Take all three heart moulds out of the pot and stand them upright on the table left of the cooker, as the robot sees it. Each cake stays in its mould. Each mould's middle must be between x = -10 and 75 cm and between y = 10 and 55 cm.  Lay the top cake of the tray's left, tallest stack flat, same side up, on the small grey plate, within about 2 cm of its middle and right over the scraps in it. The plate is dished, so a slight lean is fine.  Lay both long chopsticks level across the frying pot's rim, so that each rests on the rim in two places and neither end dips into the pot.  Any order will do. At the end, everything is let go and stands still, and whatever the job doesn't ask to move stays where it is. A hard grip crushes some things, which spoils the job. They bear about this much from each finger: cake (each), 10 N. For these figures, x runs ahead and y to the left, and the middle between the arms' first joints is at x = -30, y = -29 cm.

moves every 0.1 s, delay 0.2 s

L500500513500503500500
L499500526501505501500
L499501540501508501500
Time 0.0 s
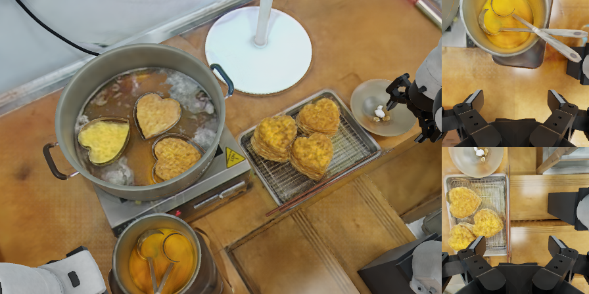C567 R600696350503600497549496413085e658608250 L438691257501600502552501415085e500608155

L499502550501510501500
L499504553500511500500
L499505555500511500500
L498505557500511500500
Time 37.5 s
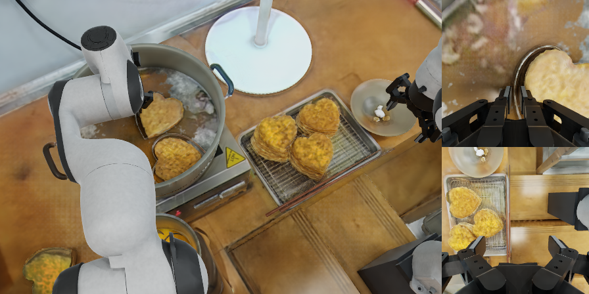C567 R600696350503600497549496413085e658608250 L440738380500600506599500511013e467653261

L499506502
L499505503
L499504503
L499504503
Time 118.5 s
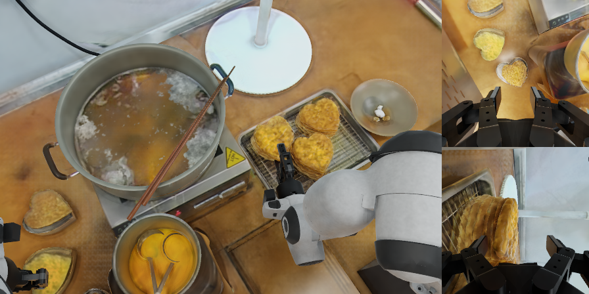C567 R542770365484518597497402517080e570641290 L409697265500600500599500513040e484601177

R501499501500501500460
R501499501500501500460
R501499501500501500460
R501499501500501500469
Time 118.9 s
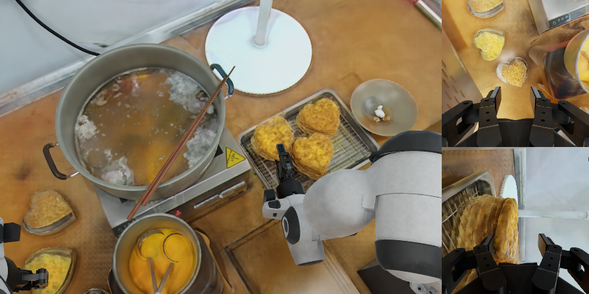C567 R542770365484518597497402517054e570641290 L409697265500600500599500513040e484601177

R501499501500501500478
R501499501500501500487
R502499501
R502499501
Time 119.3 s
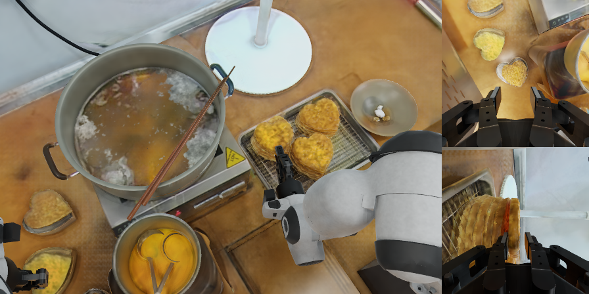C567 R542770365484518597497402517021e570641290 L409697265500600500599500513040e484601177

R502499500
hold
hold
hold
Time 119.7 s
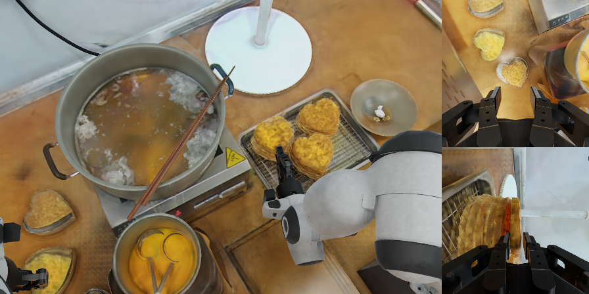C567 R542770365485518597497402517019e570641290 L409697265500600500599500513040e484601177

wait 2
R500494500
R500488500
R500481500502500500500
R501474500503500500500
R503466500506500500500
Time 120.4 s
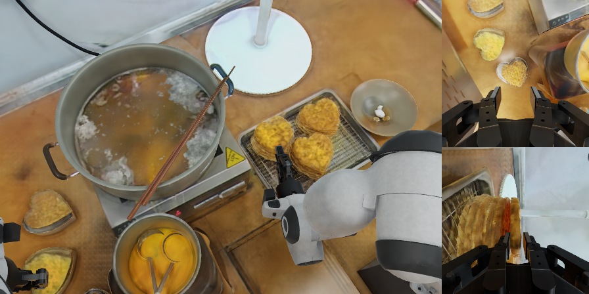C567 R542769365485517597498402517019e571641290 L409697265500600500599500513040e484601177

R503460499509499500500
R503456497511499499500
R503455496512499499500
R502466495509499499500
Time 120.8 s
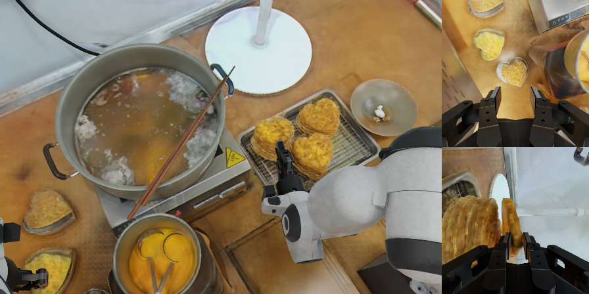C567 R542762367486513598500401513019e573637290 L409697265500600500599500513040e484601177

R502477495506498498500
R502486495504498498500
R502490496503499498500
R502492497503499498500
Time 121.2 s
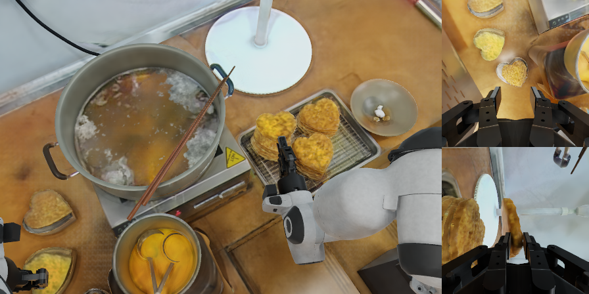C567 R542754366486506599501400506019e575634288 L409697265500600500599500513040e484601177

R501492497503499498500
R501493497502499498500
R500495497
R500497498
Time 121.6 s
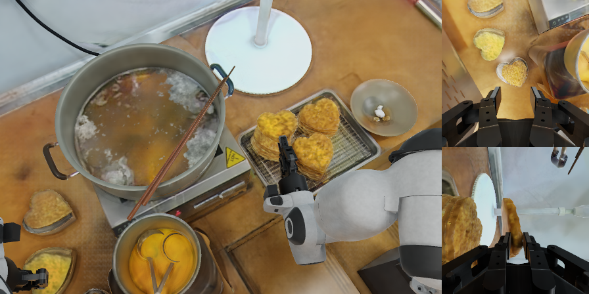C567 R543753366485504599500400504019e575633287 L409697265500600500599500513040e484601177

hold
hold
hold
hold
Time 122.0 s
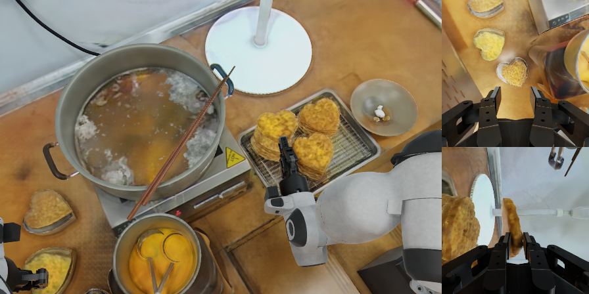C567 R543752365485504599499400503019e575633287 L409697265500600500599500513040e484601177

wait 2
R514501507500503500500
R528501513500507500500
R527501513500507501500
R533502516499508501500
R536502517499509502500
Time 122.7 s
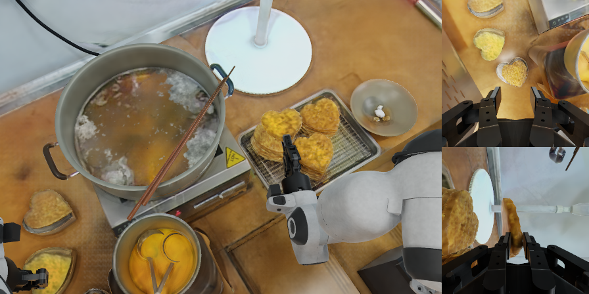C567 R546751367488503599498400503019e576633287 L409697265500600500599500513040e484601177

R543502520498511503500
R534502516498509503500
R535502516498509504500
R537502517498510504500
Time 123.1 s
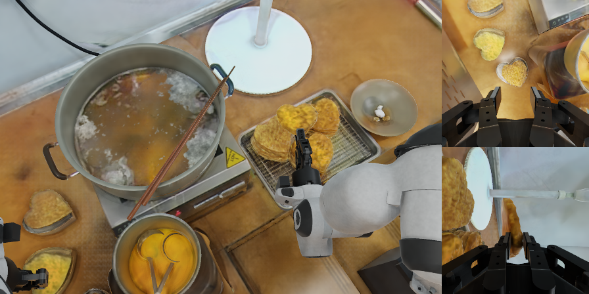C567 R557751372497503600497400502019e576633290 L409697265500600500599500513040e484601177

R543503519497511504500
R534504515497509504500
R535505516497509504500
R537505516496510504500
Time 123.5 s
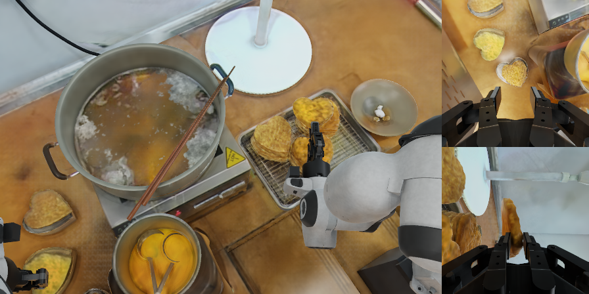C567 R567751377507502600497400502019e577632293 L409697265500600500599500513040e484601177

R543506518496512505500
R534506514496509505500
R536507515496510505500
R537507516496510505500
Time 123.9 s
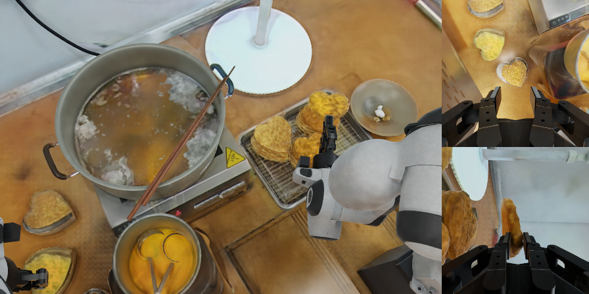C567 R578750382516502599497400503019e578632297 L409697265500600500599500513040e484601177

R542508518496511505500
R534508514496509505500
R536509515496509505500
R537511515495509506500
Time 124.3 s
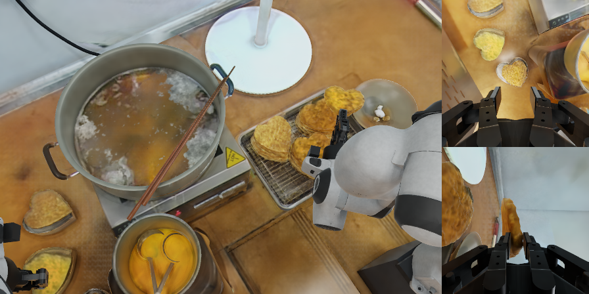C567 R588751387525503597498400504019e580631301 L409697265500600500599500513040e484601177

R542512518495510506500
R533511515496508506500
R534513516495507506500
R534515517494506506500
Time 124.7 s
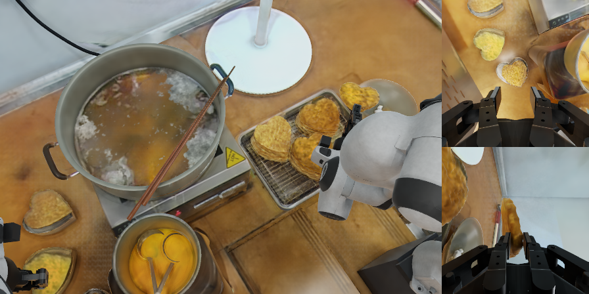C567 R599752391534506594500400506019e581631305 L409697265500600500599500513040e484601177

R538517520494507506500
R530515517495505506500
R531517518494504506500
R530520519494504507500
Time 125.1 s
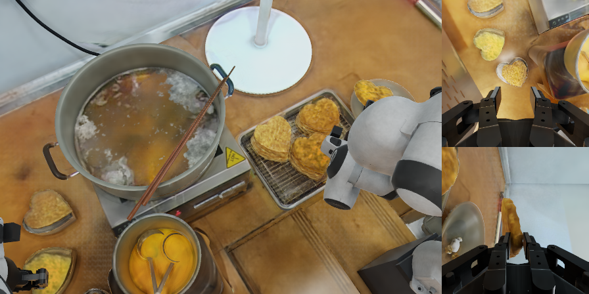C567 R610753395543509590502400509019e584631310 L409697265500600500599500513040e484601177

R530521519494504507500
R528520519494504507500
R524520518495503506500
R519519516495502506500
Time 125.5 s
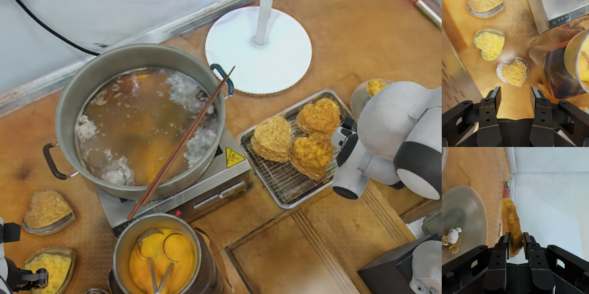C567 R620756399548515587505401514019e587631315 L409697265500600500599500513040e484601177

R515519514496501505500
R511518512497500505500
R509518511497500505500
R508518511497499504500
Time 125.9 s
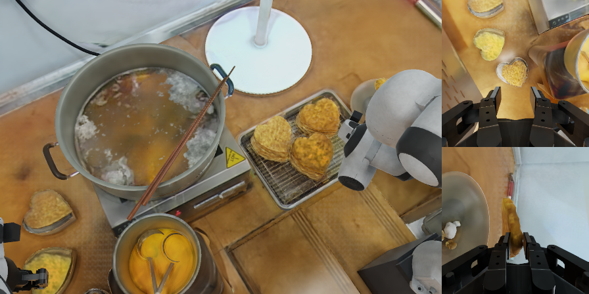C567 R626758402551519584508402517019e590631318 L409697265500600500599500513040e484601177

R508518511497499504500
R509518511497499504500
R509518510497500504500
R506517509498499504500
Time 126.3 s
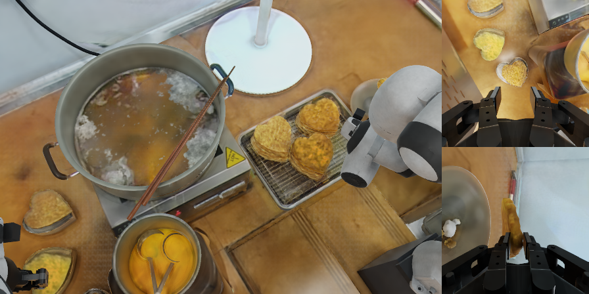C567 R629759403552521583509402519019e591631320 L409697265500600500599500513040e484601177

R503515508498499504500
R501515508499498504500
R500514507499498504500
R501514507499498503500
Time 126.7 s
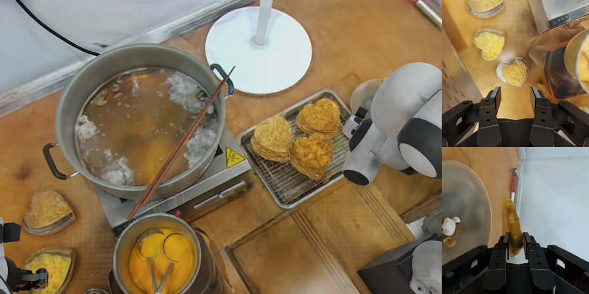C567 R631759404552522582510402519019e591631321 L409697265500600500599500513040e484601177

R502512506
R502509505
R500505503
R499502501
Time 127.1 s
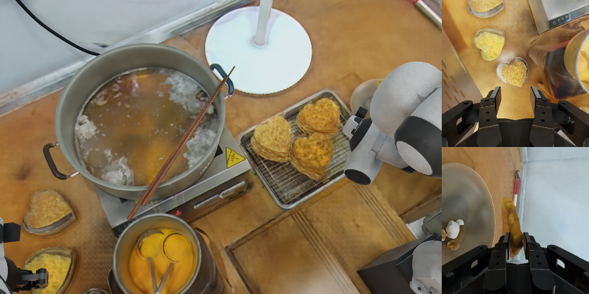C567 R631762405551524583512403520019e591633322 L409697265500600500599500513040e484601177

R498499500
R498498499
R498498498
R499498498
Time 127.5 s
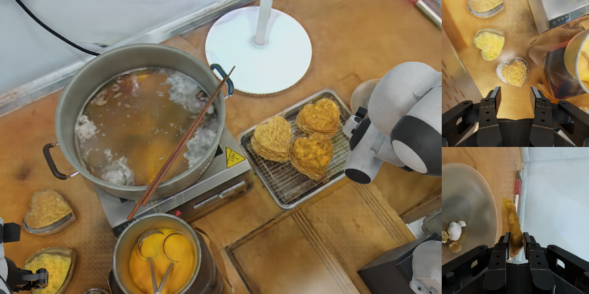C567 R631763406550524583512403520019e590634324 L409697265500600500599500513040e484601177

R499498498
R499498498
R499498498
R499498498
R499498498
R503502503496500503500
R507506508492500506500
R512509513488501508500
R517509518487502509500
R516508517489502507500
R513507514492501504500
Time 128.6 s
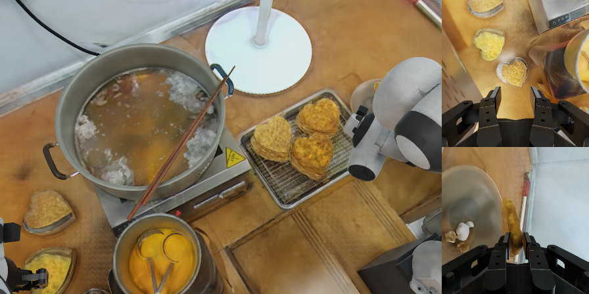C567 R631766407548533582517405528019e593633325 L409697265500600500599500513040e484601177

R507508509495501502500
R502509506496500500500
R500511504
R500513504
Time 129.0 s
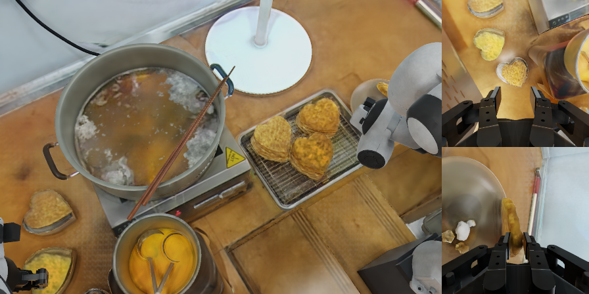C567 R635768410547541578523409534019e598631328 L409697265500600500599500513040e484601177

R501512505498499498540
R502511505498500498540
R503509506499500499540
R503508506499500499540
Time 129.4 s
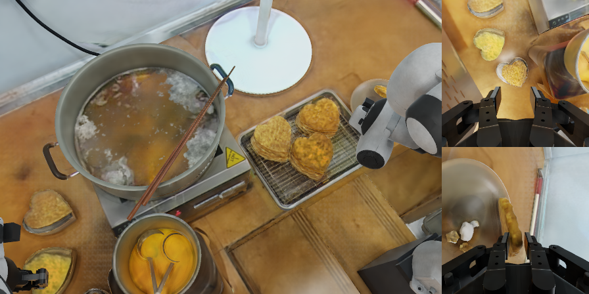C567 R634770410547542578523409535030e597632328 L409697265500600500599500513040e484601177

R503507505499500499540
R503507505499500499538
R503507505499500499530
R502505504499500499521
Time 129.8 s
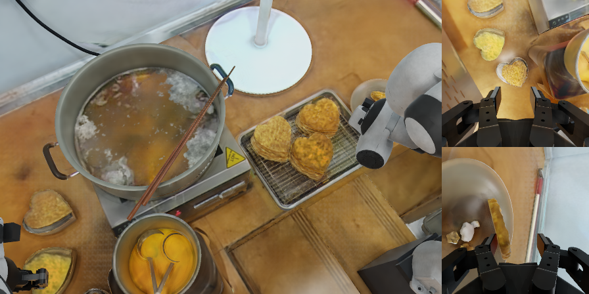C567 R634770410547542578523409535060e597633329 L409697265500600500599500513040e484601177

R501503502499500499513
hold
hold
R499498499
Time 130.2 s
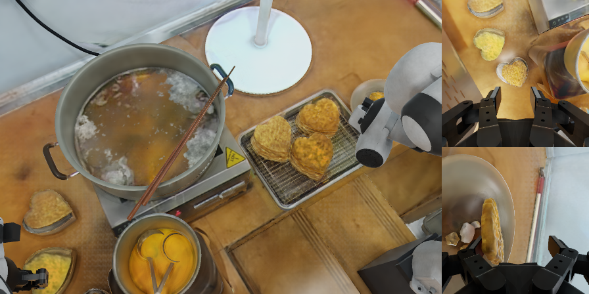C567 R635772411547542577522409536085e597634330 L409697265500600500599500513040e484601177

R499498499
R500498499
R500498499
R500498499
R500498499
R500501499495500503500
R500505500490500506500
R501507501486500509500
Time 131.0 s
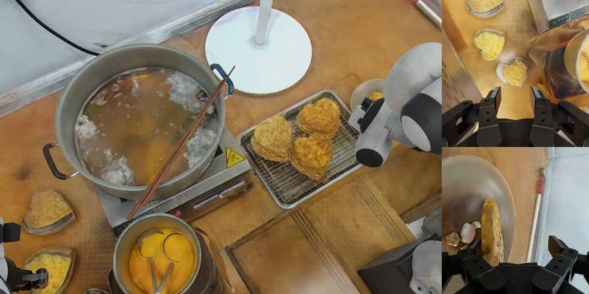C567 R635772411547543577522410537085e597634331 L409697265500600500599500513040e484601177

R504505504484500511500
R505504505483500512500
R505505505482500512500
R503506504482500512500
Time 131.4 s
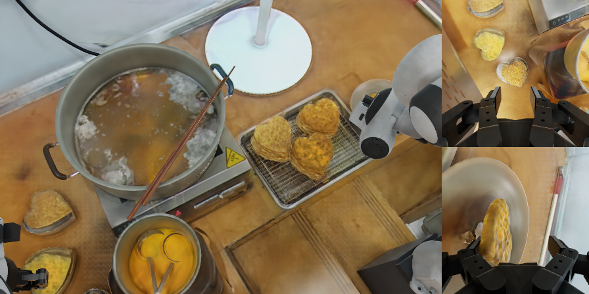C567 R634776410543557570529418549085e602633333 L409697265500600500599500513040e484601177

R502508503482499512500
R501509502482499511500
R500511501482499511500
R500513500482499511500
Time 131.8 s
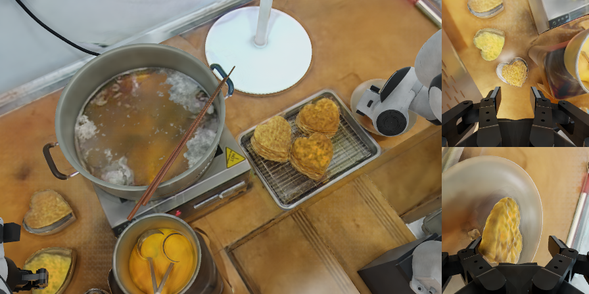C567 R635779411534576555540435565085e611631337 L409697265500600500599500513040e484601177

R500516500482500511500
R500519500481501511500
R500522500481501511500
R499522501485500508500
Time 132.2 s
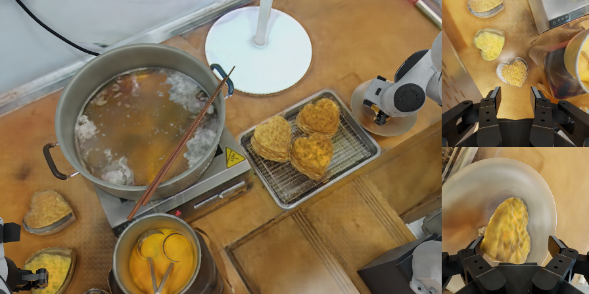C567 R635779410524588542545452575085e615633340 L409697265500600500599500513040e484601177

R499521501488500505500
R496519498493500502500
R493517496496500500500
R492514494
